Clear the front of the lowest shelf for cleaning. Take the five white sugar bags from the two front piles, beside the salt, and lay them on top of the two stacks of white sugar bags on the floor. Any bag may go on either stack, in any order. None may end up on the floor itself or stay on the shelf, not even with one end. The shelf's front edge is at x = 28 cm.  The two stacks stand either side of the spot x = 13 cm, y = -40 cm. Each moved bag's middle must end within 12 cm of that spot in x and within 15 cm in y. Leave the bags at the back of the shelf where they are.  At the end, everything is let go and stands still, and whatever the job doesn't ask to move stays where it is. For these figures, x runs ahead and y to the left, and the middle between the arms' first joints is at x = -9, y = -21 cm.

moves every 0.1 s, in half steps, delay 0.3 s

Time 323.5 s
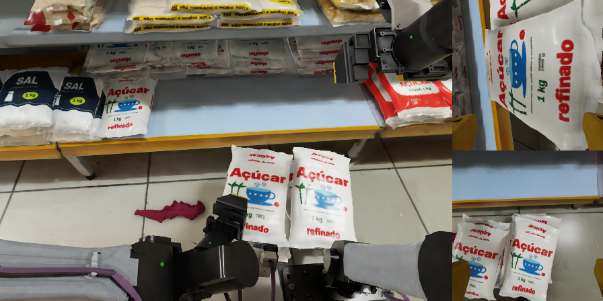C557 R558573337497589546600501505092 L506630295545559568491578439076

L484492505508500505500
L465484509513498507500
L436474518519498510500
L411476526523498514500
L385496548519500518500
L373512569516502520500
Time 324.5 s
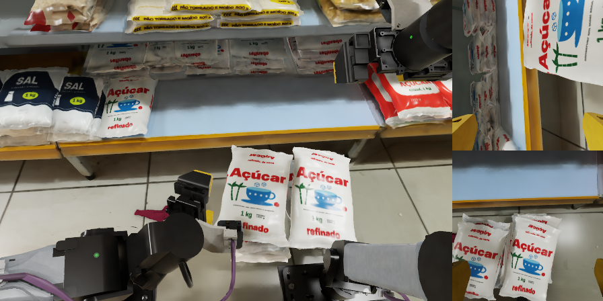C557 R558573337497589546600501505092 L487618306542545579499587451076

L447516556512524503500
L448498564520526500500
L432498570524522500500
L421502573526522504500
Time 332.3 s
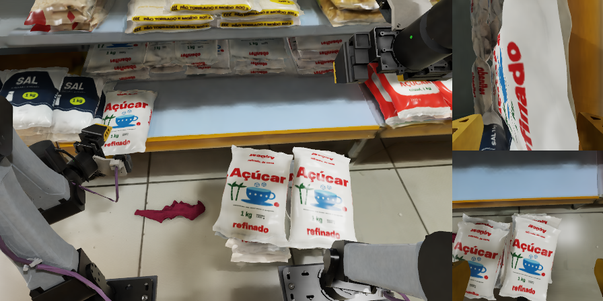C557 R558573337497589546600501505092 L424643355534529590501595469067

L500500502500500500460
L501500506500502500460
L499494508502502502460
L502502504496500500460
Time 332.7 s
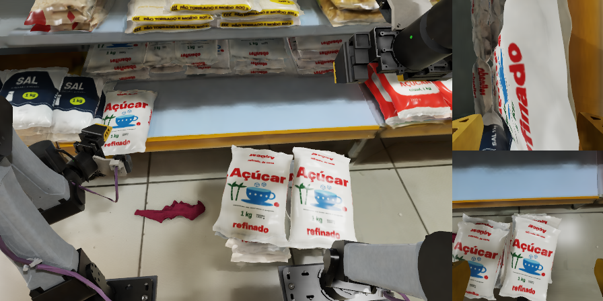C557 R558573337497589546600501505092 L424643355534529589501595469058

L506442505517504508461
L507380507541508516462
L531316491562510524463
L556272475576510529465
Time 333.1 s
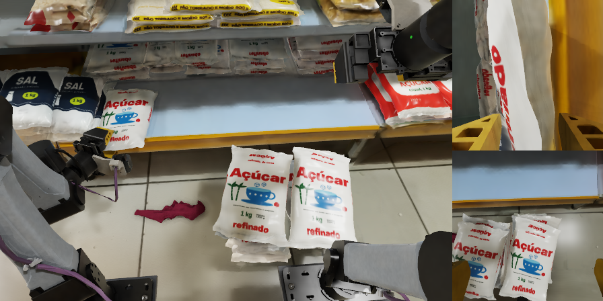C557 R558573337497589546600501505092 L424642355535527590499596472039

L588268460574502523467
L610254463581496519467
L626242459585494510468
L625240451587490498490
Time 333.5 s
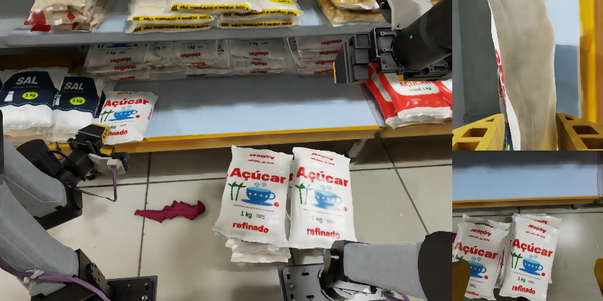C557 R558573337497589546600501505092 L427631351533522592498597478034

L610254439580484479490
L592268434573478464490
L572298434560474453490
L556322437549470444490
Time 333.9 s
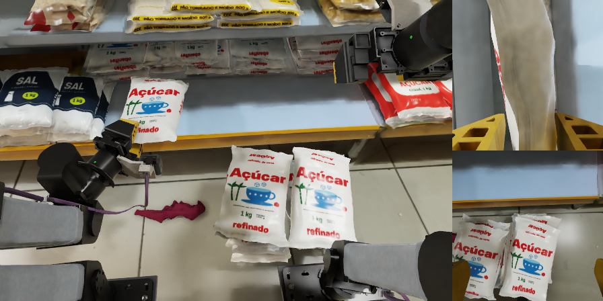C557 R558573337497589546600501505092 L453614341539512591496599489033

L545350440537466441490
L541364443530464436490
L547374440526464436490
L559382441522462434490
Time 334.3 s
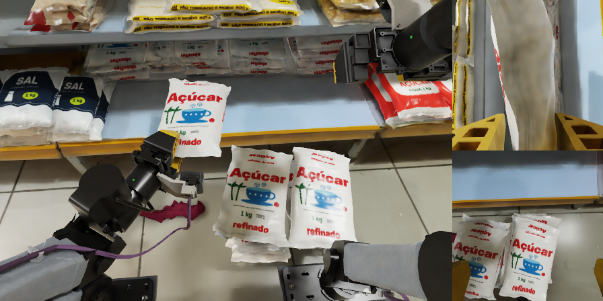C557 R558573337497589546600501505092 L476609328546510588499599490033

L573380442520464431490
L589364446519466421490
L591352468516466409490
L588370478506474408490
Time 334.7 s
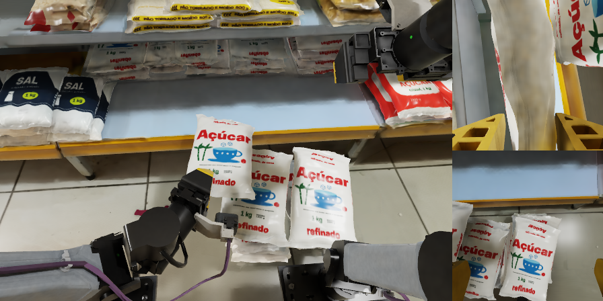C557 R558573337497589546600501505092 L492622312546524585484597482033

L558396497501474416490
L533420509498472430490
L513438515501474446490
L507450513501480462490
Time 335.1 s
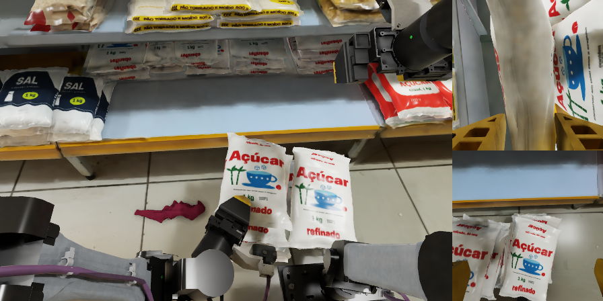C557 R558573337497589546600501505092 L509623301550522583486597482032

L509458515490486471518
L515466517476490478518
L517470518461494483531
L516468520449496483516
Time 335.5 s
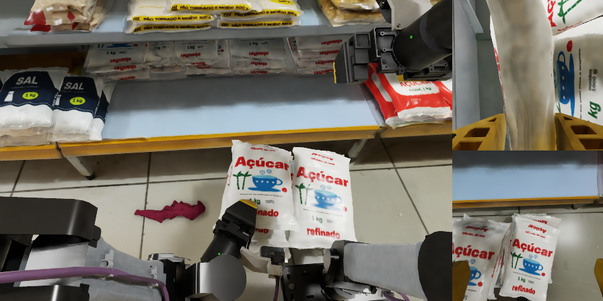C557 R558573337497589546600501505092 L511626300549523584493597478032

L509478507445496489518
L504490496444498495510
L494504477450500500507
L487508467456500502500
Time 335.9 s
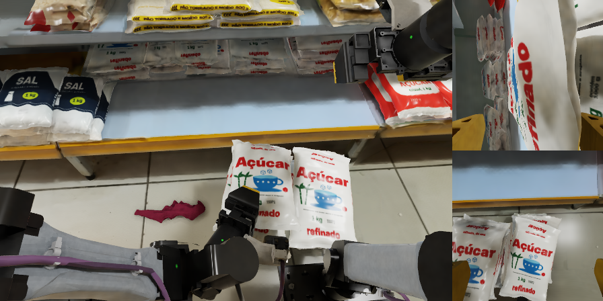C557 R558573337497589546600501505092 L512626303549538579495591459067

L476504452470498503500
L471504441479500506500
L469456447502498502500
L469408459518494496500
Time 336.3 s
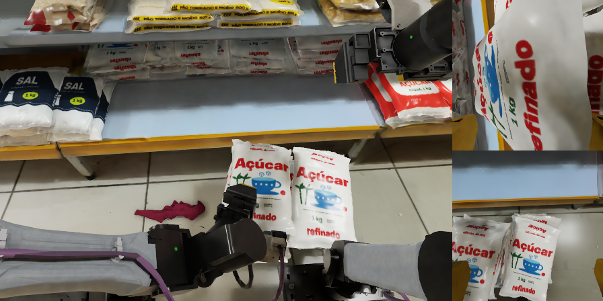C557 R558573337497589546600501505092 L510631300546560566490577437076

L445382481520490498500
L424376501518486502500
L415404513513486507500
L417434513511488513500
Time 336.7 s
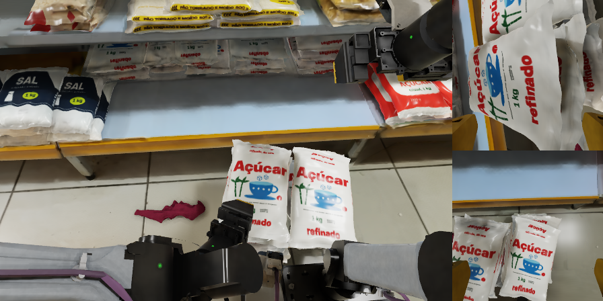C557 R558573337497589546600501505092 L508625289550562561488574434076

L435472510510490519500
L453488510509492517500
L469490509509492513500
L477484510509492507500
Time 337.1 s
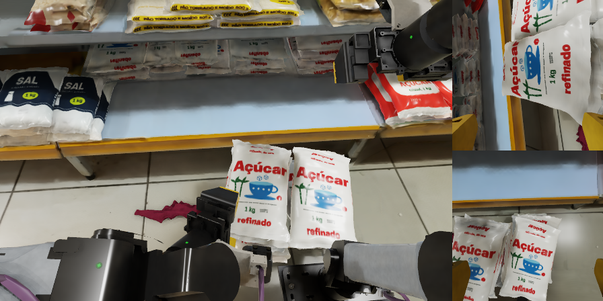C557 R558573337497589546600501505092 L501610289551558564493577436076

L481480508510494503500
L483478509510494503500
L487480509508494501500
L491484507506496501500
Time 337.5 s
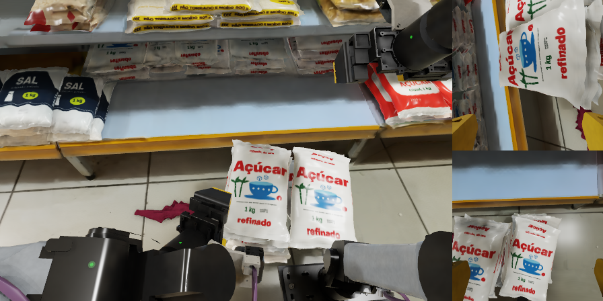C557 R558573337497589546600501505092 L497611289547561564489576436076

L494494503
hold
hold
hold
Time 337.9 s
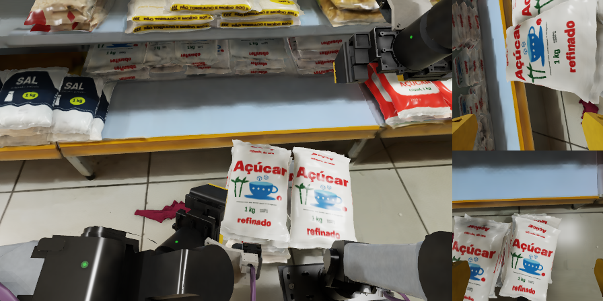C557 R558573337497589546600501505092 L496609290545559568490578439076

hold
hold
hold
hold
